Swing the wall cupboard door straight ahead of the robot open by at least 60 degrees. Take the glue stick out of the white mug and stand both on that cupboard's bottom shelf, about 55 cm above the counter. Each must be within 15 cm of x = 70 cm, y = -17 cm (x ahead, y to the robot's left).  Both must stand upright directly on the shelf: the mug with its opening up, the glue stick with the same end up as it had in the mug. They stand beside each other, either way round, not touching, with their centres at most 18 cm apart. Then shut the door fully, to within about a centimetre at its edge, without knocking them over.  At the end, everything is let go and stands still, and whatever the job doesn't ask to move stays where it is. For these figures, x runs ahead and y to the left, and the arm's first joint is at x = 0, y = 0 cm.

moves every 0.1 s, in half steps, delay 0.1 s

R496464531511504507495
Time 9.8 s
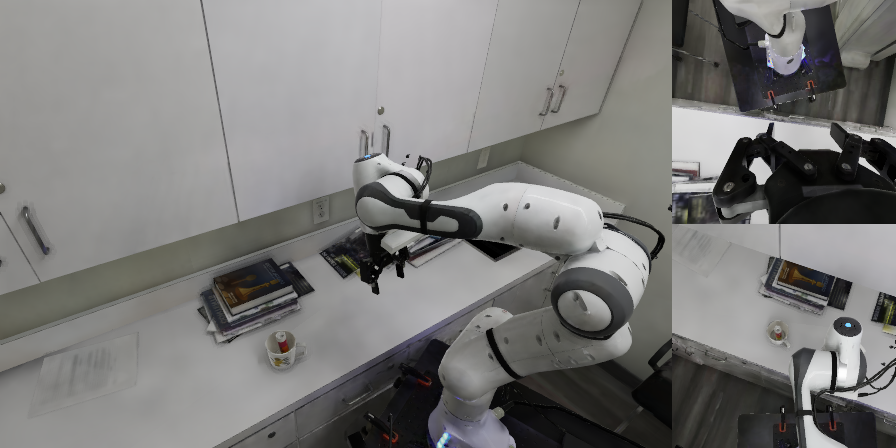C535 R535678432520596479422503437088e606607363

R494428561524506514495
R494394589534510521492
R497374604543512525500
R499366605544512527491
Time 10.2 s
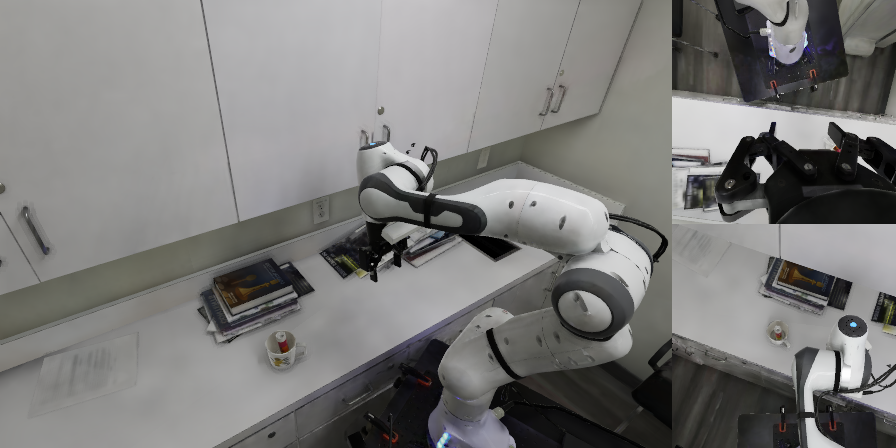C535 R533670440514598488421504439081e607607362

R499366605544512527495
R499370605544514527491
R497372606544514524500
R498374608544514524490
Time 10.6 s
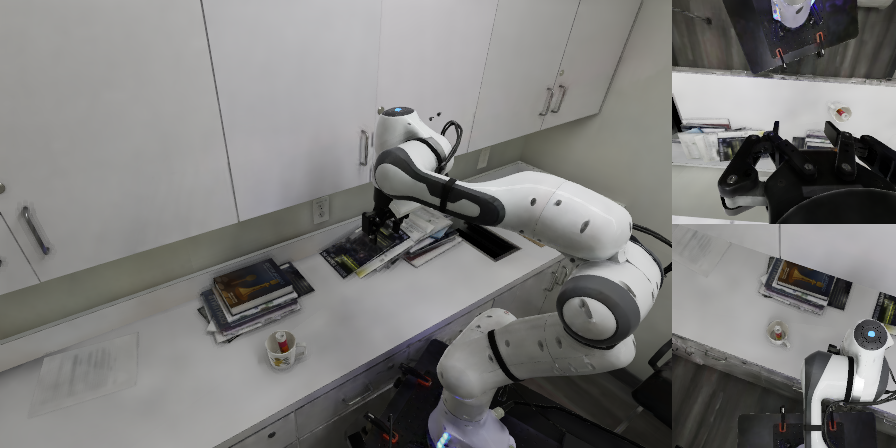C535 R532653453501600507417505444074e608609359

R497372606544514524495
R499372605543514525491
R499372605543514525500
R500372607543516525491
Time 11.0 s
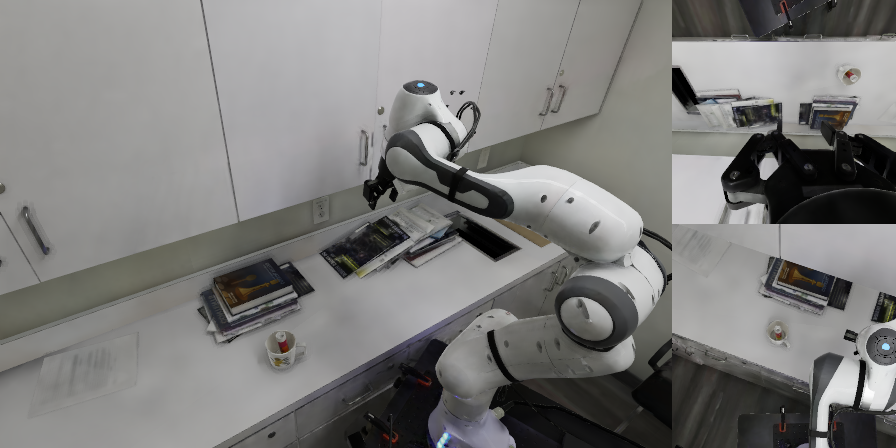C535 R530633471487594532413505451062e608609358

R500372607543516525495
R498372608541516524491
R497374609540514522495
R495374613540514522492
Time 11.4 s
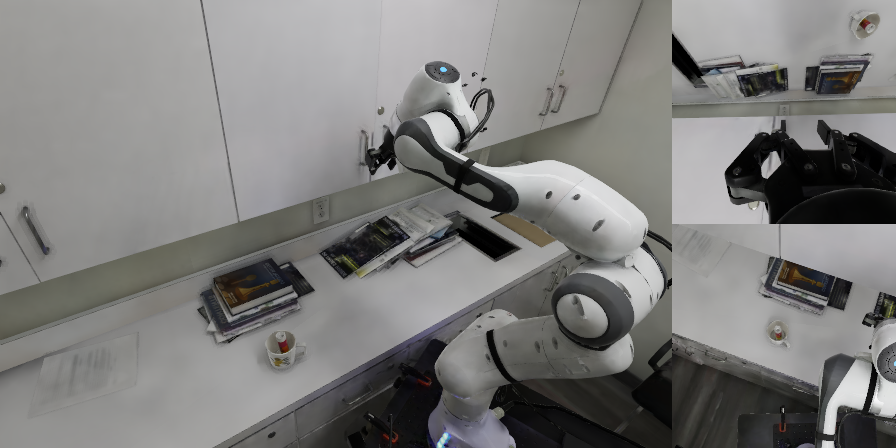C535 R529615485477582553410503457052e607608358

R496374615539514523500
R498410585527512515500
R500446556516510508500
R501472530507506502500
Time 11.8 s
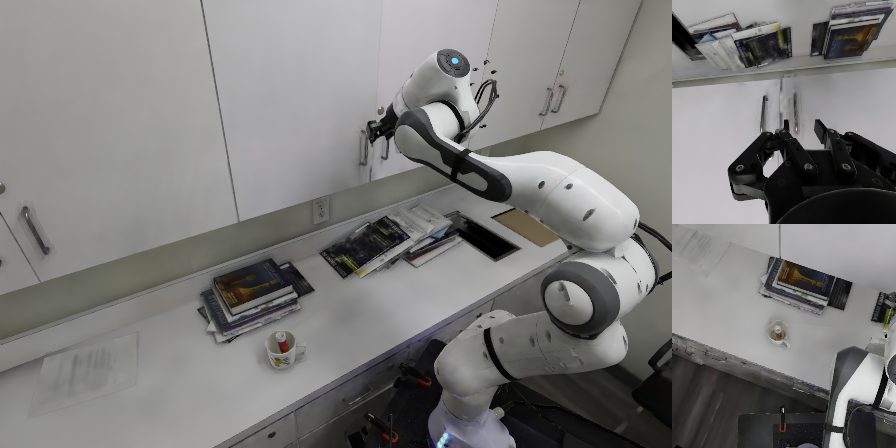C535 R528599498472569567408500461045e604607361

R502482519503506500500
R505484513
R506486511
R505490509
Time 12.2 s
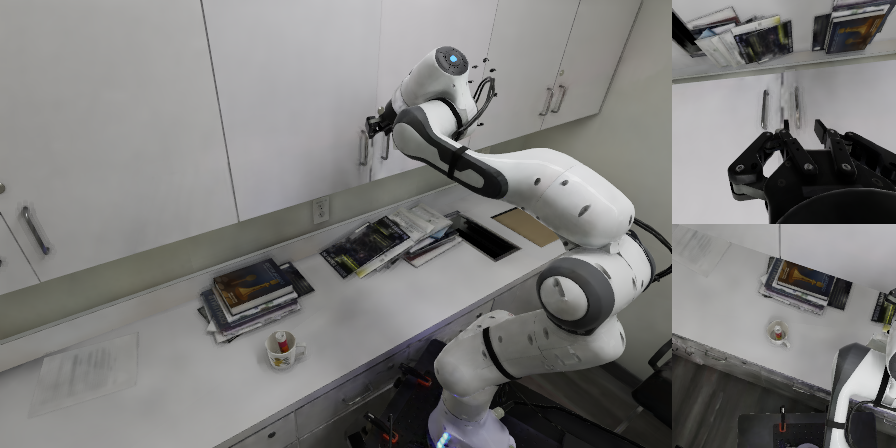C535 R528597500472567568407499462045e603606363

R502494506
R501498504
hold
hold
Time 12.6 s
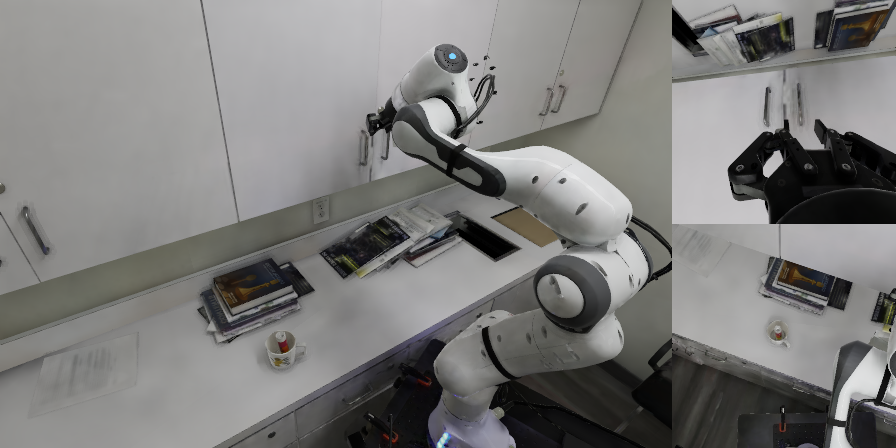C535 R529596501473567569407500464045e602605363

hold
R502500496
R502500496
R502502496
R502502496
R502502496
R502502496
R492528509
R483552524
R476568531
R472574542
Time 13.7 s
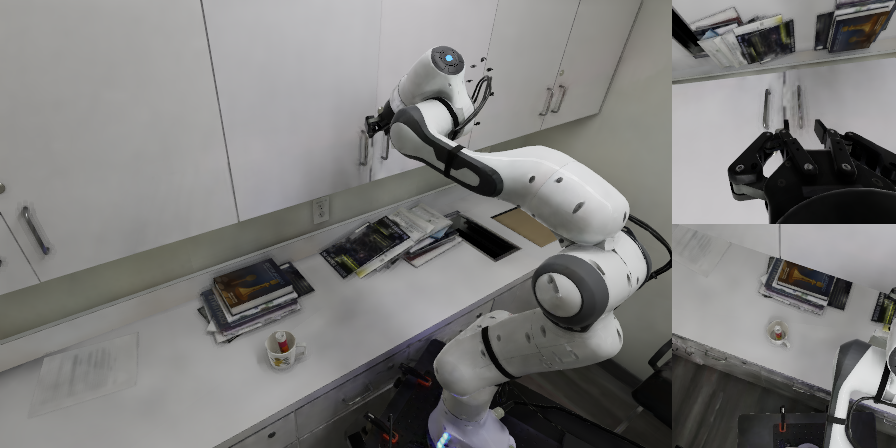C535 R528599502474568568407500464045e602605364

R472570545504498502500
R476562541505498503500
R482552535505498503500
R487534523
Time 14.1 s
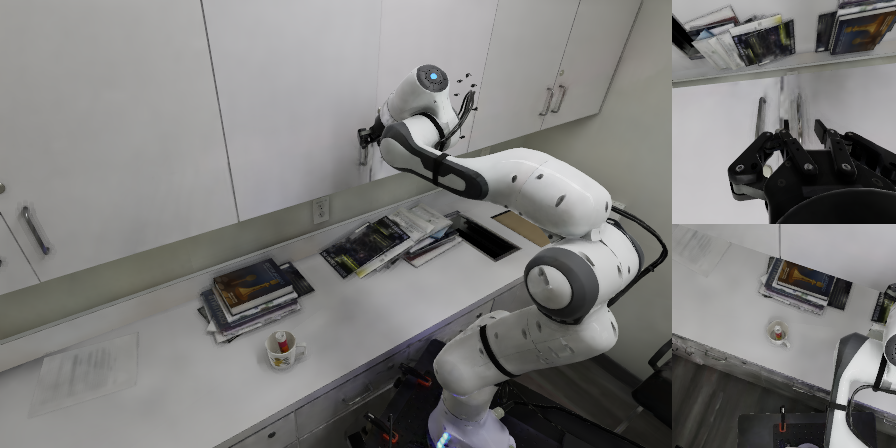C535 R524608507474569568407501464045e600604366

R490524520505498503488
R492518519504498505488
R492518522504498505490
R492520522
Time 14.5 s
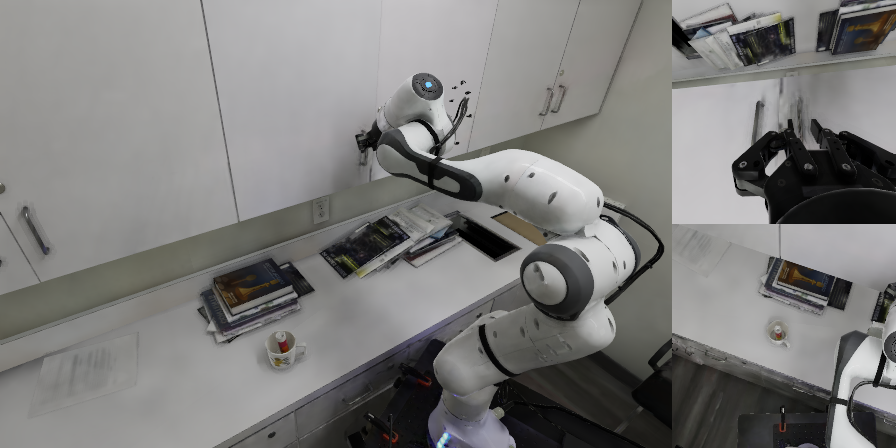C535 R523613510474568568407501464033e599603367

R489520521
R488520520
R489518519
R491516517
